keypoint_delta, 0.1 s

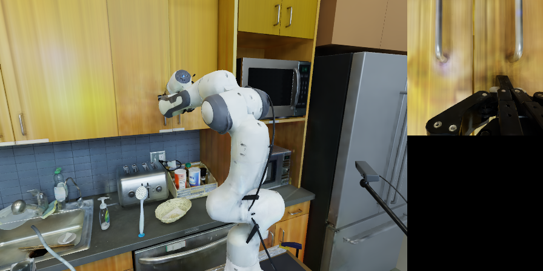R -211 103 1277, -36 39 85, -92 -1 -38, 2. Camera 899, 0 23 97, 100 0 0

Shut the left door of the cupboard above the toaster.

R492498511493496499502497502
